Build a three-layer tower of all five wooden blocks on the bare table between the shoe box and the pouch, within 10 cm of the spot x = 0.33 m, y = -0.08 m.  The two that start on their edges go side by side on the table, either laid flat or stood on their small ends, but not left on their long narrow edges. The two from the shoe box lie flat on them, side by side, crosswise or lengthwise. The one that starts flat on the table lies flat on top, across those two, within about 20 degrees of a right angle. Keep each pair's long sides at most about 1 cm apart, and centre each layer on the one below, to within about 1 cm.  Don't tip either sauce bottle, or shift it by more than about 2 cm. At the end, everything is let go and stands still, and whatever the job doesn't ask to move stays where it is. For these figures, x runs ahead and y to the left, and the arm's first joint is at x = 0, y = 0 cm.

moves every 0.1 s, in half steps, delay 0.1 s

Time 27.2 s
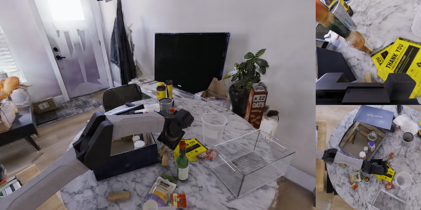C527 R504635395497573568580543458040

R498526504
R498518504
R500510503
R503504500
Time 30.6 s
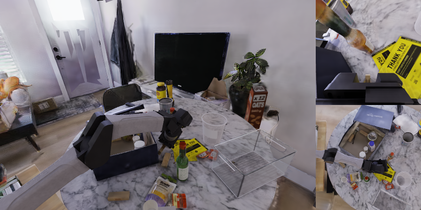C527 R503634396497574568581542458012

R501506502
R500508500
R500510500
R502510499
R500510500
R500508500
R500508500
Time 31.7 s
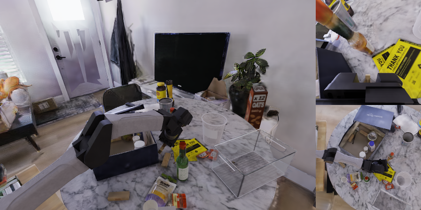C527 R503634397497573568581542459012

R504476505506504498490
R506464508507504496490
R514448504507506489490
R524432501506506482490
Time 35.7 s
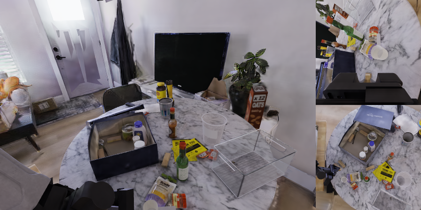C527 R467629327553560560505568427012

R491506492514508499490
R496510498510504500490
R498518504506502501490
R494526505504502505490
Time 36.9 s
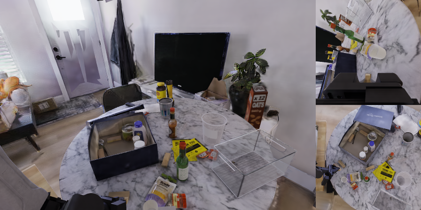C527 R466631326558553562504574433012

R489518499498500507490
R492510499
R494506499
R500504500
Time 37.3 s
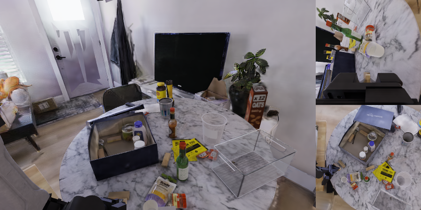C527 R465632326556555562502574433012

R500504500
hold
hold
hold
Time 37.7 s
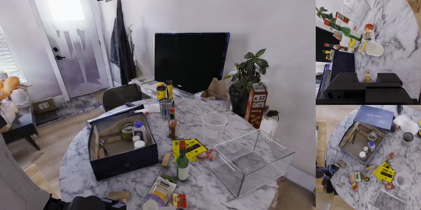C527 R465633326556556561501574432012

hold
R503506503
R501512504
R501516507
R502514506
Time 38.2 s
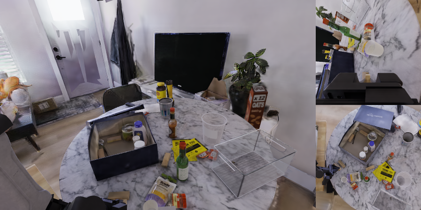C527 R465635327555556561501573432012

R504510507
R503508510
R503504510
R505500506
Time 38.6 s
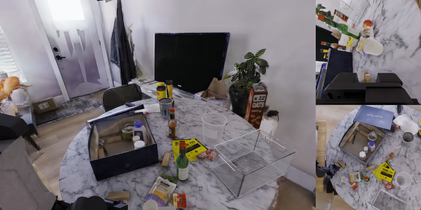C527 R464637328555556561502573432012

R507496502
R506496501
hold
hold
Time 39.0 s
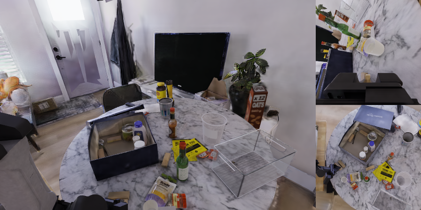C527 R465637329556555561502573432012

hold
hold
R500500500501500502514
R500500500501500502511
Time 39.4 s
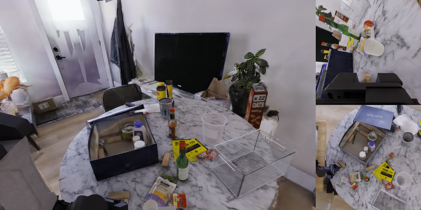C527 R465637329556555561502573432012

R500500500501500502510
hold
hold
hold
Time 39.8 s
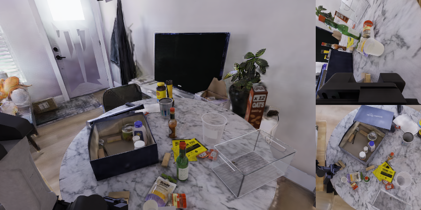C527 R465637329556555561501574432020

hold
R500500490
R501498479
R500498472
R498500466
R475500479
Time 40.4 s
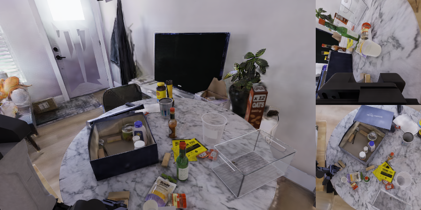C527 R466637325557556560499574433020

R454498491499494498500
R455498514499492498500
R473492530499494496500
R490490529
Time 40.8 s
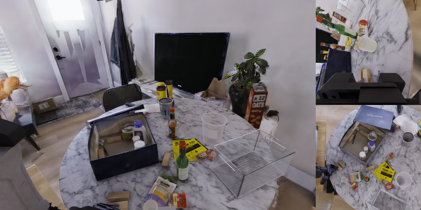C527 R460638325555557561499574433020

R501490523
R508476501499504493500
R511462488499504493500
R507438489496502495500
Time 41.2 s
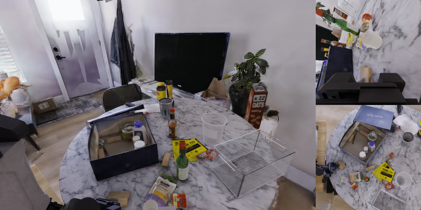C527 R460636328555555563502574433020

R496426495
R481420524489496509500
R471420550483494517500
R457428580475492523500
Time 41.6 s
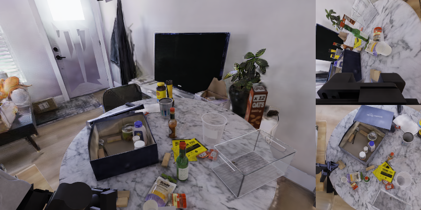C527 R461620333557551564510573432020

R449438586472496528500
R452462571470504530500
R461476550469510528500
R470480540469512523500
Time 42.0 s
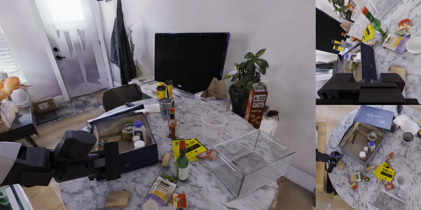C527 R454607350546561564512567427020

R482490522474512516500
R483494530476508515500
R480498539475506513500
R476490559475502513500
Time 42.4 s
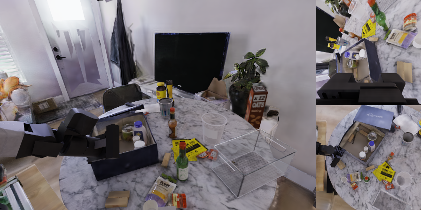C527 R451605358542570557507560420020

R484486544482502507500
R487498541482504507500
R484516544479504506500
R477526563476498509500
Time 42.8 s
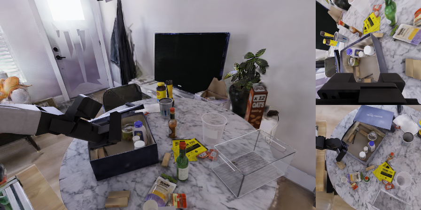C527 R448604369539576553507554416020

R482516548481500505500
R488514546483502504500
R491518549483502504500
R485528564481498505500
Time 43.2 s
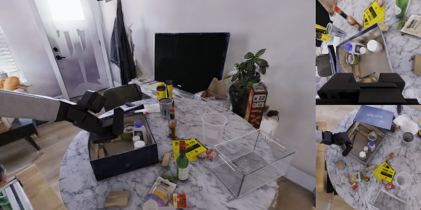C527 R445608379534581547508548412020

R486524545484498505500
R484526544484500505500
R486528545483500504500
R482536564483498504500
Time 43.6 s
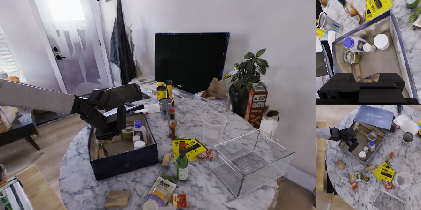C527 R443613389530585542509542410020

R483528545485498504500
R483530542484498505500
R487528541483500504500
R488530551483498504500
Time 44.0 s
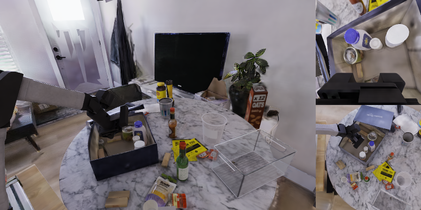C527 R440619399527589538510537407020

R482530541484498503500
R483526527484498503500
R486520517484500503500
R491516515487500503500
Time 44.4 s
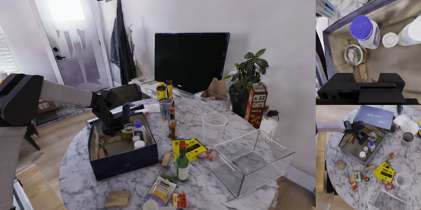C527 R438624407524591534511532406020

R492514512488500502500
R491512508488500502500
R491512508490498500500
R491510508490498500500
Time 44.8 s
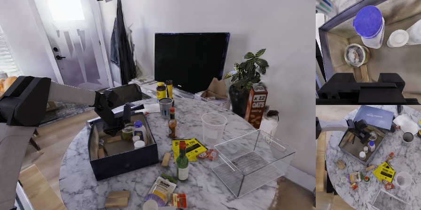C527 R437626410523592532510530405020

R492510506490498500500
R492510506490498500500
R493508501492500499500
R495504497492500499500
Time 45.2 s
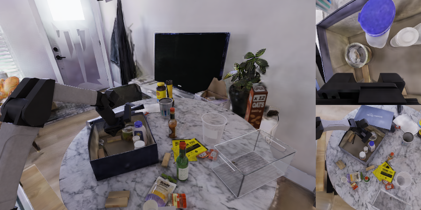C527 R437627412522593530511529405020

R495502494494500499500
R496500495
R496500495
R496500495
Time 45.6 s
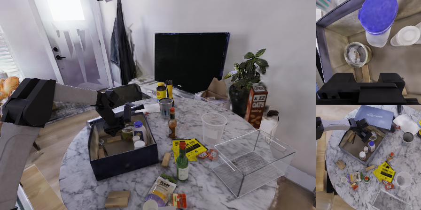C527 R437627412522593530511528405020

R497500497
hold
hold
hold
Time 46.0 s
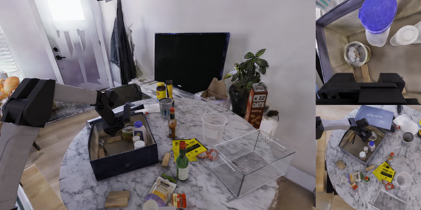C527 R436627411522593528511526404020

hold
hold
hold
hold
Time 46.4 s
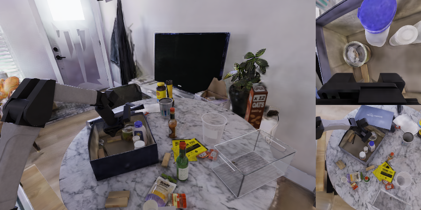C527 R436627411522593528511526404020

hold
R500516503500500500516
R501530504500500500516
R499538506500500500507
R502536509
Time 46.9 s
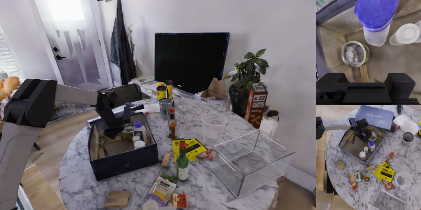C527 R436631410522594526511524403036

R502528512
R501522514506500498500
R501522514506500498500
R502526512
